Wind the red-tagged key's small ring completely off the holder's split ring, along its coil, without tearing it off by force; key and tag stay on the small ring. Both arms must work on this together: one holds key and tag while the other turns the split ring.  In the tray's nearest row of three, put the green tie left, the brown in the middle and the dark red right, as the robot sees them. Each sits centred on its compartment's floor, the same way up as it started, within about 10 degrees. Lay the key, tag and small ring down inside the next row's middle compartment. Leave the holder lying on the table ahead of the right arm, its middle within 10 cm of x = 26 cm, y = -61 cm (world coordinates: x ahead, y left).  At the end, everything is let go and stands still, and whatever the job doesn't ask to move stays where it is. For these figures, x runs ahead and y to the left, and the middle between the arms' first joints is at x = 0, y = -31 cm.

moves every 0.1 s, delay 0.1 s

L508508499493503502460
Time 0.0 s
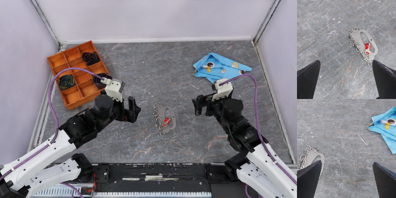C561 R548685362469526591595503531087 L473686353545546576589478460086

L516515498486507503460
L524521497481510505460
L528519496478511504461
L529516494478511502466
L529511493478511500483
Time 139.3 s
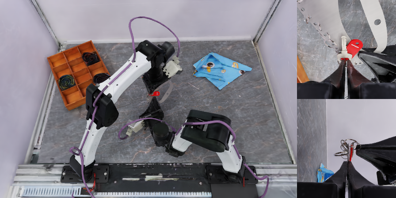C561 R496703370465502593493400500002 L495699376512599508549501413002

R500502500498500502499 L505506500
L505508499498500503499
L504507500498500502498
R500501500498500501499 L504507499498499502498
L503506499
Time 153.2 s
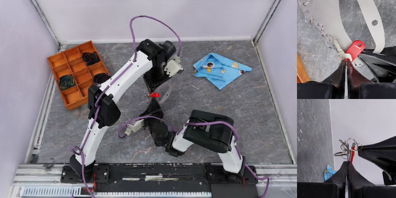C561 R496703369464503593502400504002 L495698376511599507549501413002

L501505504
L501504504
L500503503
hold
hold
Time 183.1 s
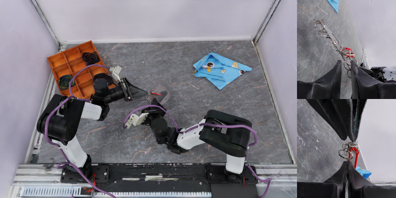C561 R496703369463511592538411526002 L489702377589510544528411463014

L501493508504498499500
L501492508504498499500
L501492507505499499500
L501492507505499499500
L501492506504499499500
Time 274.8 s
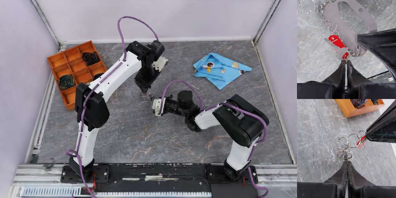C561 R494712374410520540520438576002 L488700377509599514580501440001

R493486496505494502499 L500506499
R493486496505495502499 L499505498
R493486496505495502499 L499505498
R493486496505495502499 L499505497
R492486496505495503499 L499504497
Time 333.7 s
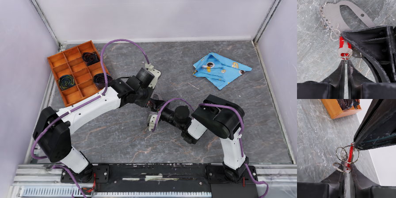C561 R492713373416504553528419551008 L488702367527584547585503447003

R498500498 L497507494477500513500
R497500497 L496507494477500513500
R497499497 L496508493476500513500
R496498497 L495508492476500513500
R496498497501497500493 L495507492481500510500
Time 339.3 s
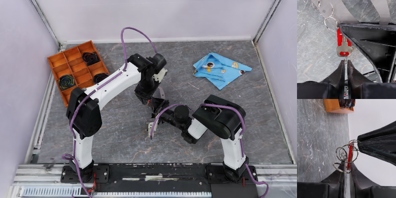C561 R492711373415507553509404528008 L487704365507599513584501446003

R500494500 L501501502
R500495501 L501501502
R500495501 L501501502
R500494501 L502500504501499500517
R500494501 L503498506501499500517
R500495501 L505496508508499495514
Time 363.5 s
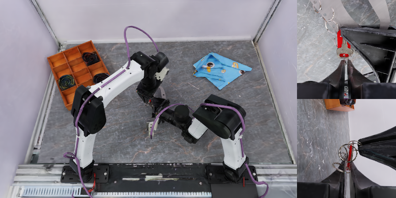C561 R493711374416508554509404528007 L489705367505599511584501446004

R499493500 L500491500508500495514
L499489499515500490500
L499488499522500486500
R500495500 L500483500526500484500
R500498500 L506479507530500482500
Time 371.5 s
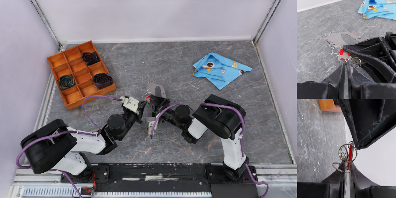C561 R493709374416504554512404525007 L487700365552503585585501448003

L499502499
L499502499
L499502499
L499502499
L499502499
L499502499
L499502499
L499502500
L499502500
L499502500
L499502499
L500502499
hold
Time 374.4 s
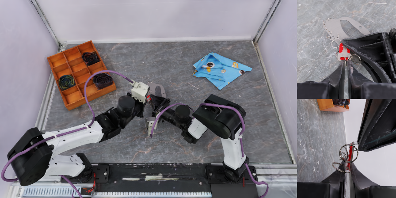C561 R493709375416504555513404526007 L488700367548539579585503447003

L497510496476500514500
L497509496476500514500
R499499499 L496507495476500513500
R498498498 L495506494476500513500
R498497498 L495506494476499513500
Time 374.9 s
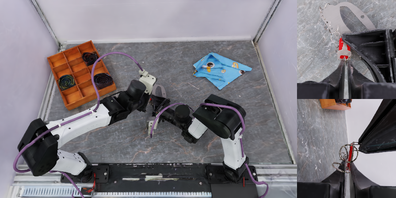C561 R493710375417506556512404527007 L489701368539564566584503446003

R498497498 L495506494476499513500
R498497497 L495506494476499513500
R497496497 L494505493476499513500
R497495497 L494504493477499513500
R497494497 L494504493477499513500
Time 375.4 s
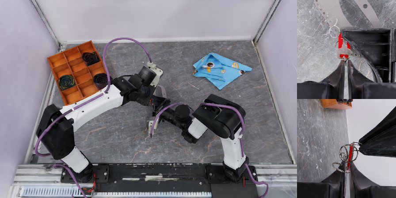C561 R494711375417506556511404527007 L490703368527584547584503446004

R497494497 L494504493477499513500
R497494497 L494504493477499513500
R498494498 L495504494477499513500
R497494498 L495503494478499512500
R498494498 L495503493483499509500
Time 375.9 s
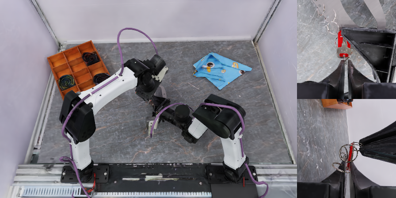C561 R494711375417507556511404527007 L490703369512596524584503445004

R498494498 L495502493489499505500
R498493498 L495500493494499502500
R498493499 L496499494495499501500
R500493501 L498499496496499500500
R501493501 L498499497497499500500
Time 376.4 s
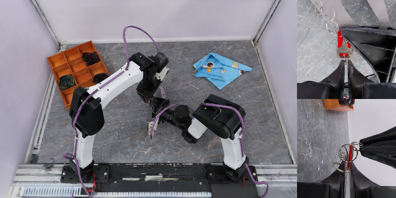C561 R493711374416507554509404527007 L489704368506599515584503445004

R502493502 L499499498
R502493502 L499499498
R502493502
R502494502
R502494502
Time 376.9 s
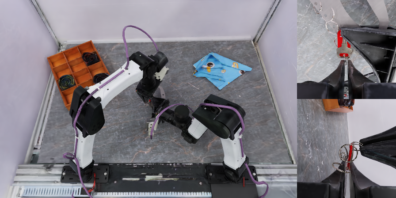C561 R492711374416507553509404527007 L489704367506599513584502446004

R502494503
R502494502
R502494502
R502494502
R502494502
R502494502
R502494502
R502494502
R501494502
R501495501
R501495501
R501495501
R501494501
R501495501
R501495501 L501499500
R501495501 L501498501
R501495501 L502497502
R501495501 L502496502
R500496501 L502496501500501500516
R500497500 L501496500500501500516
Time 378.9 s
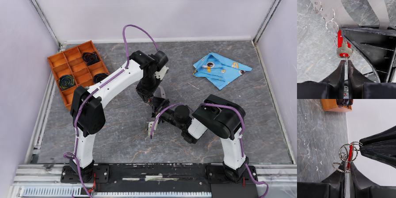C561 R493710374416506554511404527007 L489703368506599513584502446005

R500497500 L500496500507500496514
R500504500 L498494500515500492500
R500505500 L496493500521500488500
L498487502526500485500
R500503500 L506482510531500482500
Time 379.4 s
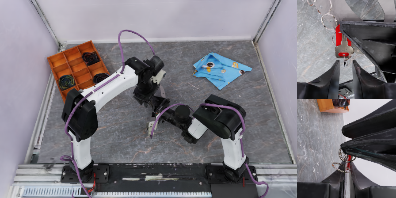C561 R493708374416503554513404525007 L486706363511598516584500446019

R500508500498499497494 L510480515534499481500
R500510500497499496494 L511480517535498481500
R500511500497499496494 L510480519534497481500
R499511499497499496494 L510479519534497480500
R499512499497499496494 L510477520535497480500
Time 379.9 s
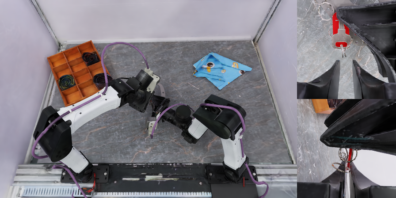C561 R493706374416500554514404523007 L485706361527587540583500444019

R499512499496500496494 L510476519535497479500
R499512500496500496494 L510473519535497479500
R500512500496500496494 L510472519535497479500
R501511501497500496494 L509470519536496479500
R500509500497500497494 L508469518536497479500
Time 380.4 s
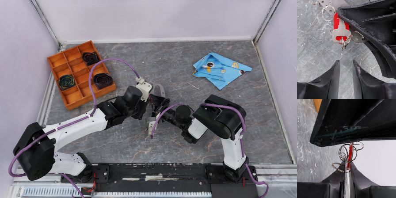C561 R492707374416502554513404524007 L485709360541567561583499445019

R499506500 L507467517537496478500
R499503500 L506464517537496477500
L506461516537496477500
L506457516530496480500
R500497500 L506456516524496484500
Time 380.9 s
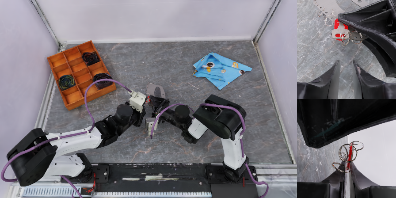C561 R493710374416506554510404527007 L485712360551540576583501444019

R500497500 L505459514518496488500
R500498500 L501469510513496492500
L498479507510496495500
L497483505508496496500
L497485504507496496500
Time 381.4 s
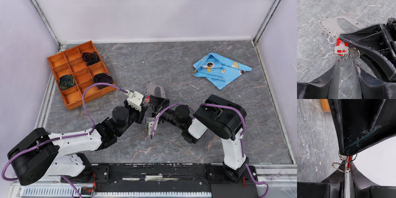C561 R492710374416506554510404527007 L487704363553525581584501445019

L498488503505497497500
L499490502503498497500
L500493501
L500495500
L501498499
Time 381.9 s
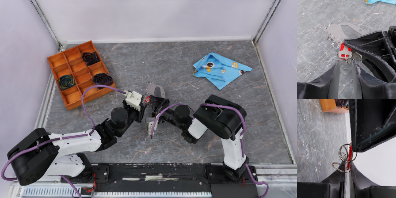C561 R492709374416505554511404526007 L486701365551520584585501448019

hold
hold
L501502499
L501502499
L501502499
L501502499
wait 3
L501502501
L502503502
L502503503500500501494
L502504503500500501494
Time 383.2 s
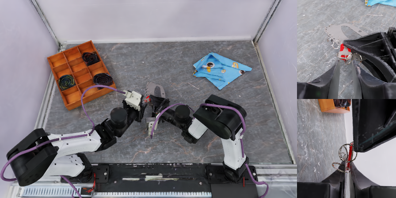C561 R492709374416504554511404526007 L486701365551519584585501448019

L502502503500500500490
L502499503501500499494
L502498503
L502497503
L501497503
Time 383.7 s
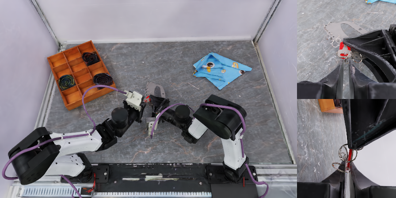C561 R492709374416504554511404526007 L487702365551520584585502448007

L501496502
L500497502
L500498501
hold
hold
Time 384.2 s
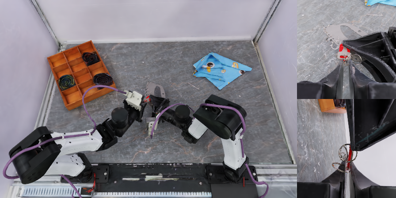C561 R492709374416504554511404526007 L487701365551519584585501448007

hold
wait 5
L500500500499501501495
L500500500499500501495
L501500500499501500495
hold
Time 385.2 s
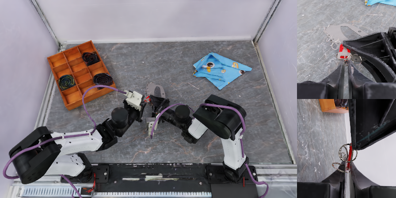C561 R492709374416505553511404526007 L487702365551519584585501448004

hold
hold
L501499500500500500504
hold
hold
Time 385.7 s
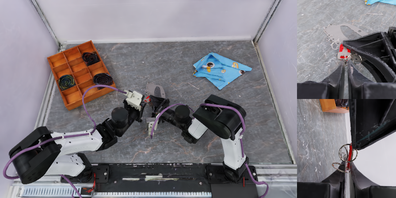C561 R492709374416505553511404526007 L487702365551519584585501447003

hold
hold
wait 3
L500499501494500504500
L500500501488500507500
L500501500483500511500
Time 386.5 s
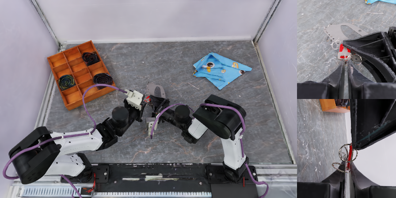C561 R493709374416505554511404526007 L487702365551522583585502447003

L499503498480500511500
R499503499 L498507497478500512500
R499504499 L497508496477500512500
R499505499 L497511496477500513500
R499507499498500498494 L497512496477499514500
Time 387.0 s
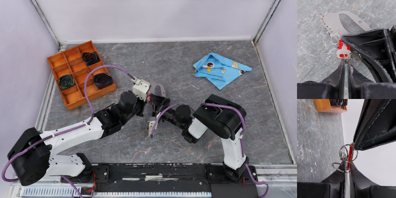C561 R493707375416502554513404524007 L488700366546547575584503447003

R499507499498500498494 L497513496477499514500
R499505500 L497512496477499514500
R499504500 L497511497477499513500
R499503500 L497509497477499513500
L497508497477499513500
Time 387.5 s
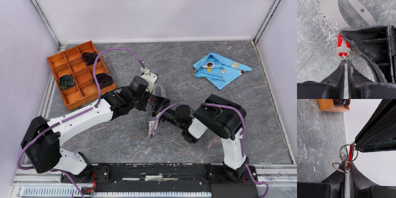C561 R493709375416504554512404526007 L489701366536572560584503446003

L496508497477500513500
L496508496478500513500
R499499498 L496508496478500513500
R498499498 L496508495478500514500
R498499498 L495508495477500514500
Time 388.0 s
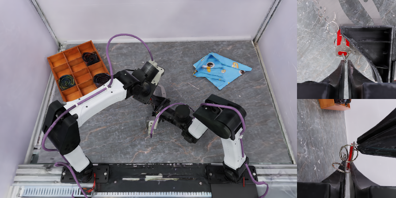C561 R493709375417505556512404526007 L489702367522590538584502446003

R498498498 L495509495477500514500
R498498498 L495509495478500514500
R498498498 L495508495484500510500
R498497498 L495507495490500506500
R498496498 L495505496495500503500
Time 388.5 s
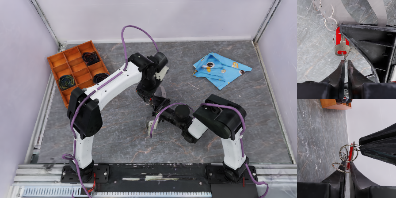C561 R493710375417506555511404527007 L489703367508598516584502446003

R499495499 L496505497497500502500
R500496500 L496505498497500502500
R500496500 L497505498497500502500
R500496500 L497505498498500502500
R501496501 L497505499
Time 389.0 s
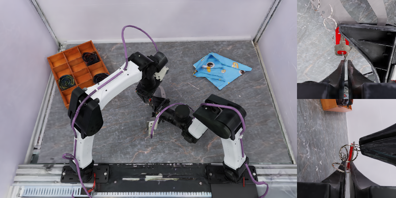C561 R493710375416506554511404527007 L489703367508599514584501446003

R501496501 L498505499
R501496501 L498505499
R501496501 L498504499
R501495501 L498503499
R501495501 L498502499
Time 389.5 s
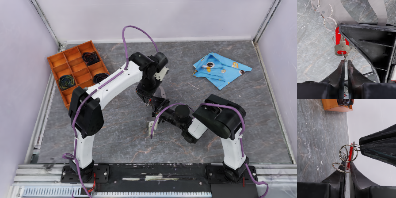C561 R493711374416506554510404527007 L489703366507599513584501446003

R501495501 L498502499
R501495501 L498502499
R501495501 L498502499
R500495500 L498502499
R500495500 L498502499
R501495501 L498502499
R501495501 L498502499
R501495501 L498502500
R501495501 L498502500
R501495501 L498502500
R501495501 L499502499
R501495501 L499502499
R501495501 L498501499505500497500
R501495501 L498501498511500493500
R500493501 L497498498517500489500
R500485503504501504494 L499489502523500486500
R502482506505502505495 L501486505526500486500
R503483507504502505495 L502487508527499486500
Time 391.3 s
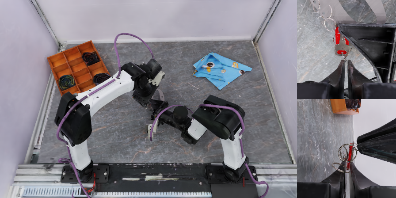C561 R491714372415511551505405530007 L487706364517596523584498446003

R503484507504502505495 L502487508527499487500
R503485506504502505495 L501487508527498487500
R503485506504502505495 L501487508527498487500
R503485506503502505495 L500487506526498487500
R502486505503502505495 L500487506520498491500
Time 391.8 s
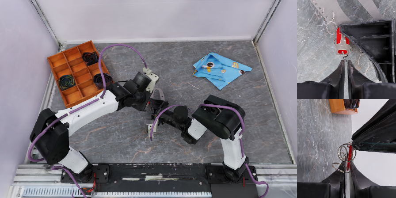C561 R492713372415510551506405529007 L487706363532582548584499445003

R501487504503502504494 L500488506513498495500
R501488503503501504494 L500489505508498498500
R499491501502501503494 L499491504505499499500
R498492500502500503494 L498492502504499500500
R497492499502500503494 L497492501504499501500
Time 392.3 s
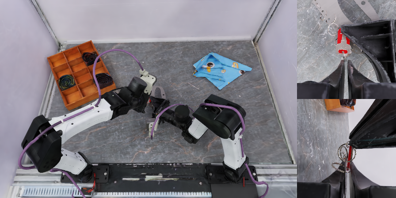C561 R493711374416508553508404527007 L487705365537574556584499446003

R497492499502499503494 L497493500504499501500
R497493498 L497494500503499501500
R498496498 L498496500
R498498498 L498499500
R499500498
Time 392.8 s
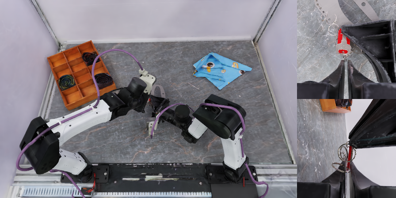C561 R492709374416505553510404526007 L487703365537572559584501447003

R499500498
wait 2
L500499500
L501498501
L501497500500500500514
L500497500500500500513
L502495502505500496510
R500505498 L509490507512501490500
R500509498497499497495 L512487508518502485500
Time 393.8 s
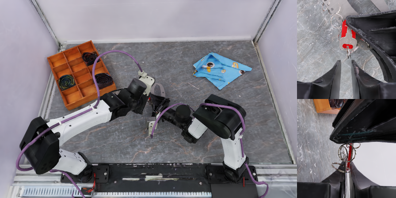C561 R492707375416501554514404523007 L483706363532575559585505448016

R500511498497500496495 L517478511523503480500
R500512498497500496495 L522471512526503477500
R500512499496500496495 L525467513527503476500
R500512499496500496495 L526466514522503479500
R500512499496500496495 L526466515517503482500
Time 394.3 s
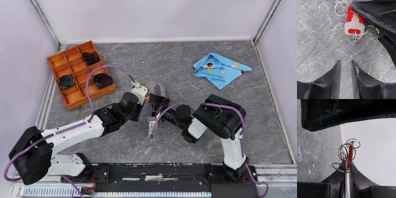C561 R492706375416500554514404523007 L480711362537561570586506449016

R500512499496500496495 L525466515513503485500
R501512499496500496495 L522469511510503487500
R501512499496500496495 L519474508508504489500
R500511499497500496495 L518477506507504490500
R500509499498500497495 L517478506506504491500
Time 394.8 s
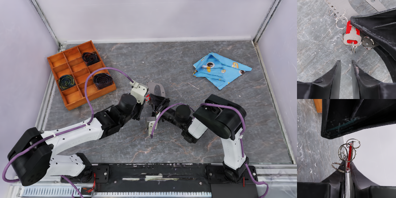C561 R493707375416502554513404524007 L482707364540553575586505450016

R500506499 L515481504505503492500
R500503499 L512485503504503493500
L509488502503502495500
L506492502501501497500
L502496501
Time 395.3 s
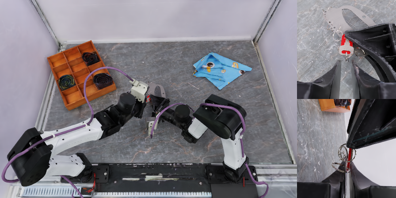C561 R493709375416505554511404526007 L486703365546546576585502448016

hold
hold
hold
hold
L499502500
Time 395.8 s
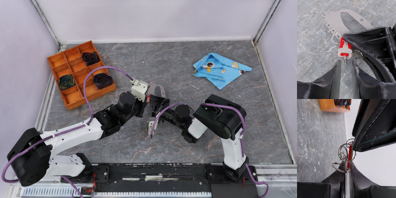C561 R493709375416505554511404526007 L487701366547545576585501447016

L498504499
L498504499
L498504499
L499503500
L499502500
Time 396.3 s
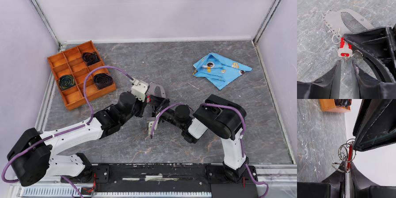C561 R493709374416505554511404526007 L487702366546546576585501447016

hold
hold
L501502501493500504500
L502502502486500509500
L502503503480500512500
L500509500476500515500
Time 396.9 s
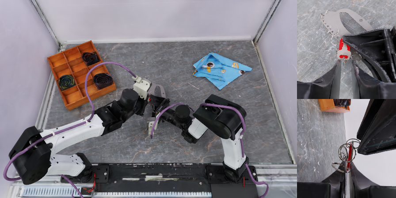C561 R493709374416504554511404525007 L489699367545551573584502446016

L493518497473499517500
L490523494470499519500
L488522492470499519500
L488520491470499519500
L487519490470499519500
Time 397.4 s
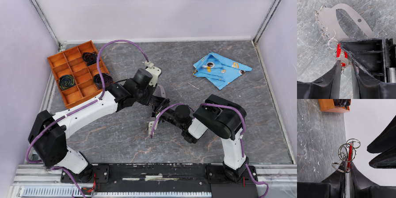C561 R493709374416504554511404525007 L492699370535574557584502445016

L487519489469498519500
L485518487476498515500
L483516485483498511500
L482513483489498507500
L487507489493498504500
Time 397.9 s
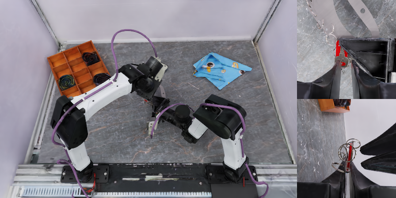C561 R493709374416504554511404525007 L491702370522590537583502445016

L491505493495498502500
L492505495496498502500
L493504497497498501500
L495503498
L498503499
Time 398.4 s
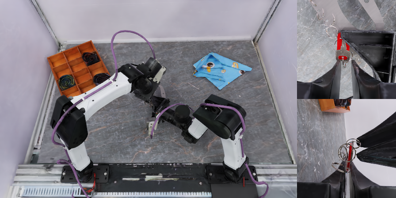C561 R493709374416505554511404525007 L489702368519592533584502446016

L499502499
L499502499
L499502499
L499502499
L499502499
hold
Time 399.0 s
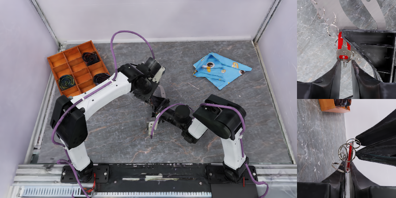C561 R493709374416505554511404525007 L489703368519593532584501446016

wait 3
L500498501
L499497501
L499497502
L498496502
L499496501500501500493
L499496501500501500493
L499496501501501500495
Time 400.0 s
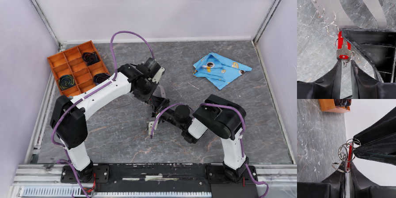C561 R493709374416505554511404526007 L488703367519593531584501446012

L498496502
L499496502
L499496501
L499496501
L499497501
L500497501
L500497502
